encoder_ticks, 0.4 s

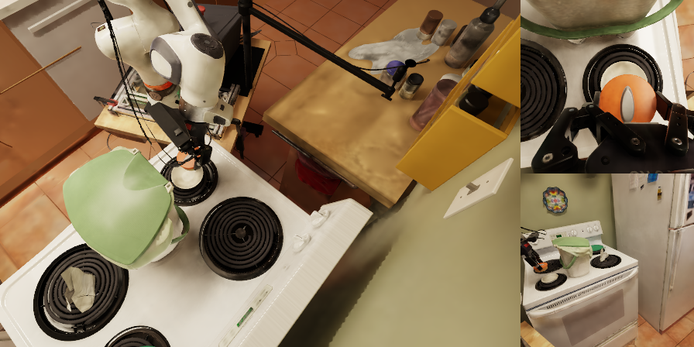R joints 38 -20 11 -148 -24 130 -80, 273 -332 115, -22 -32 -92, -82 58 -1, 78. Camera 572 -672 826, -11 44 -89, 97 26 1
2484,1816,2174,364,1770,3528,1135,78

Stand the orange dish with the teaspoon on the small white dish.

2455,1849,2156,328,1720,3601,1129,37
